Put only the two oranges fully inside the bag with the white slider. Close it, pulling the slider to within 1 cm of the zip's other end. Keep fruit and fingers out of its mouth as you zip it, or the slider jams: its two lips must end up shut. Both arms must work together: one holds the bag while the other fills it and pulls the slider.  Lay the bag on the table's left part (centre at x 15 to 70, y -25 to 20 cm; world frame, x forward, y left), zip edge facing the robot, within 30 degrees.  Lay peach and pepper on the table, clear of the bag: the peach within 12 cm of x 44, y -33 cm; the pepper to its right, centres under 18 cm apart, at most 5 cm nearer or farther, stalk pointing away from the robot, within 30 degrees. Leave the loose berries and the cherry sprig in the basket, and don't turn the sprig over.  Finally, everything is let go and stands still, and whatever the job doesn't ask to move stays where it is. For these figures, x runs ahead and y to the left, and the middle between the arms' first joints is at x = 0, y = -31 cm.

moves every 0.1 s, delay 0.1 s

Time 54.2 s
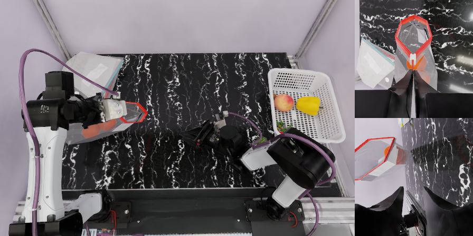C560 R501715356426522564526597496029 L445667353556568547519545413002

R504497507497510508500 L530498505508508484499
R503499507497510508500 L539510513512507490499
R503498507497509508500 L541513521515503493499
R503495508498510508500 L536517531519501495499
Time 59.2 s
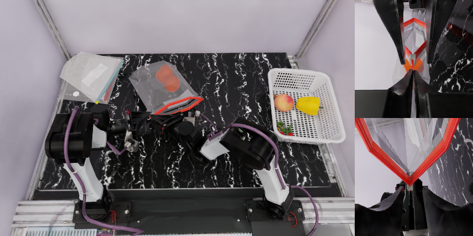C560 R470715376442515580498598480029 L472713379597510521495598480002

R498497502
hold
hold
hold
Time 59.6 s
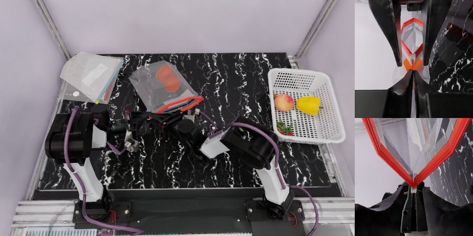C560 R470714376441514579498598481029 L472713379597510522495598479002

hold
hold
R500499500500500500472
R500499500500500500472
R500499500500500501482
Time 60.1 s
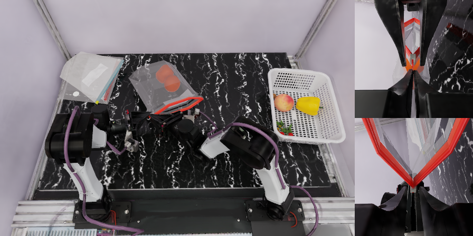C560 R470714376441515579499598481013 L472713379597510522495598479002

R500499500500500500494
R500499500500500500494
R500500500500500500494
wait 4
R503500502
R506500503
R515502508
R524503512501500500494 L500501500501500499499
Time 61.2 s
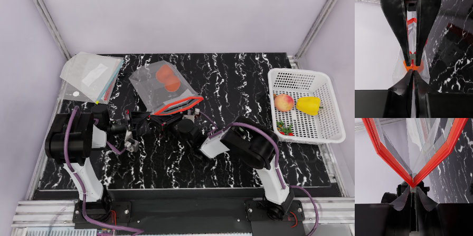C560 R470714377441515579498598481007 L472713379597510522495598479002

R538506518
R548507522502501499494 L501502498
R556506526503502499494 L499501498502500499499
R558504527504502499494 L499500498503500499499
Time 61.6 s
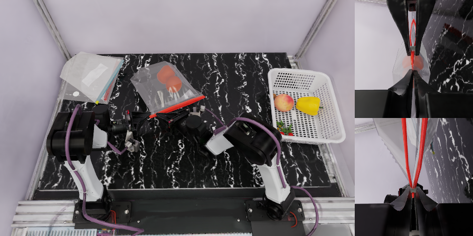C560 R478716381439515577499598480007 L473714379597509522495598479002

R558503527504502498494 L499500498503500499499
R558502527504502499494 L499500498503500499499
R558501526504502499494 L499500498503500499499
R558500526504502499494 L499500498503500499499
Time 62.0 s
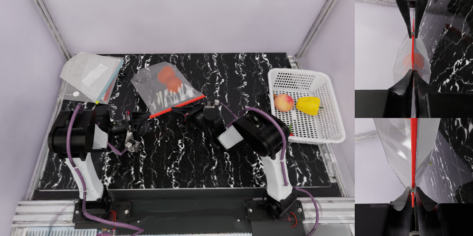C560 R493718390438515577500598481007 L473715379597508522496598481002

R557500525504502499494 L499501498
R556500525504502500494 L498501498
R553501523503502500494 L498502498
R550502521502502501494 L498503498
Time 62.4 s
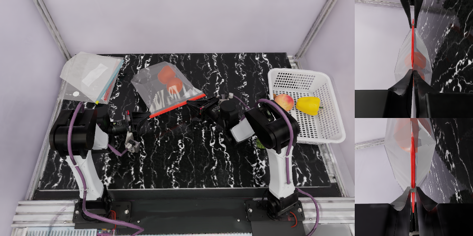C560 R508719398439514578501598483007 L473714379597507522497599484002

R541501516502502501494 L497503499500499500499
R532500512503503501494 L496502500
R519497505503504501494 L493502501501497500499
R511495499504506501494 L491501502501495501499
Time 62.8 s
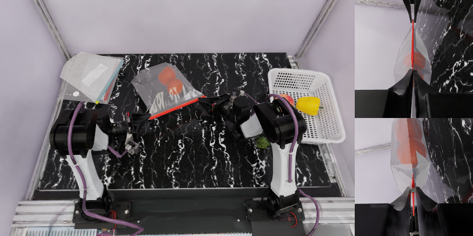C560 R520721403439515578501598482007 L473715378597507521497599483002

R504495493504508500494 L487502503501494501499
R501496489504510500494 L484502505501493502499
R496495488504512500494 L480502507502492502499
R494493488505513500494 L477501508503491502499
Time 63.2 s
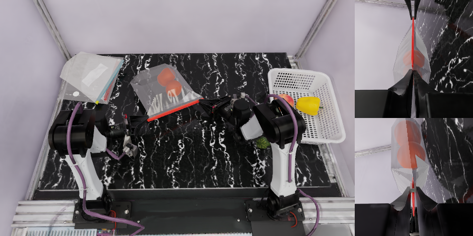C560 R519722401442515580500598482007 L470716376597506523498598482002

R492491487505513500494 L476500507504491503499
R491490487505513499494 L475499507504491503499
R490489486505513499494 L474499507504491503499
R489489486505513499494 L473497507504492503499
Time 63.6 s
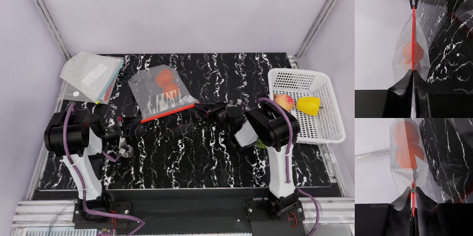C560 R514723397448515584500598483007 L463718377595507530498598482002

R488489486505512500494 L473496506504492503499
R488489486505512500494 L473496506504493503499
R492490489504510500494 L478496506504494503499
R496492490503509500494 L483497505503495503499
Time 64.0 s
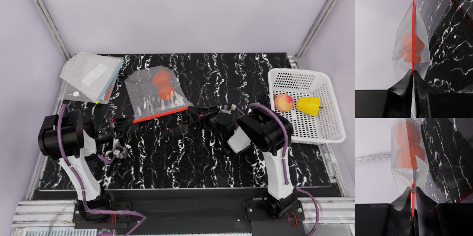C560 R508723393455514588501599485007 L455719377593507536499599483002

R502492494503507501494 L490496506503497503499
R505491496503506501494 L495494506503498503499
R507491498502505501494 L497493507503498502499
R507491498502504501494 L498492507503499502499
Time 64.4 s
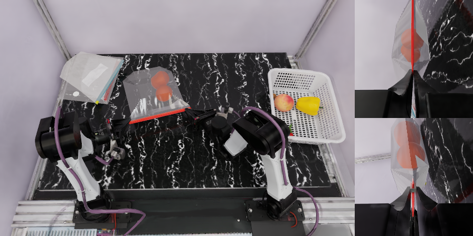C560 R505723391458514590502599486007 L452720376592508538499599483002

R507491498502504501494 L498492508503499502499
R507491498502504501494 L498493507503499502499
R507491499502504501494 L498493508503499502499
R506493500502504501494 L497494508503498502499
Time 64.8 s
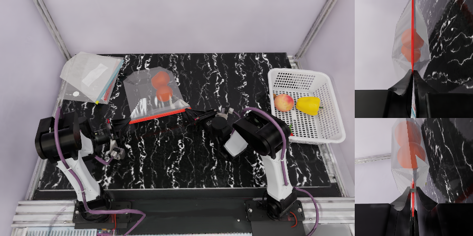C560 R506722390459513590501599486007 L453719376592508538499599483002

R505496502502503501494 L497496507502498502499
R504498502 L497499505502497502499
R503499502 L497500504501497502499
R503500502 L497501504501497502499
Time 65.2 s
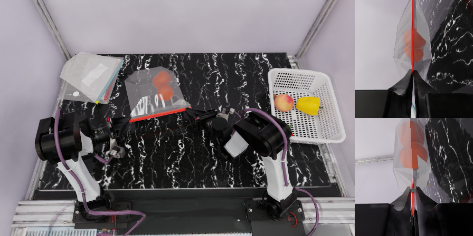C560 R506721390460511591500599488007 L453717377593507537498599485002

R503501502 L496502504500497501499
R503501502 L496502503
R502502501 L497502503
R502503501 L497503503
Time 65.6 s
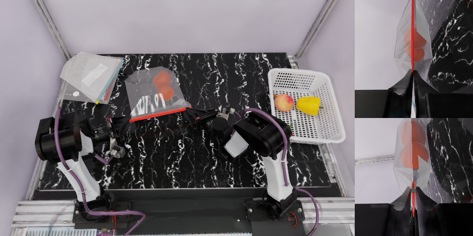C560 R506720390460510591500599489007 L453717377593507537498599487002

R502504501 L497504502
R502504501 L497505502
R502505501 L497505501
R502505501 L497505501
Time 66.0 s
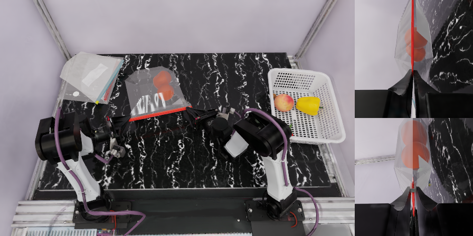C560 R506719390460509591499599489007 L453716378593507537498599487002

R502505501 L497505501
R503505501 L497505501
R504505501 L497505501
R505505501 L497505501
R505505501 L497505501
R505505502498500499525 L497505501498498501529
R505505502498500499525 L497505501498498501529
R507505498498500499521 L494504497499499499524
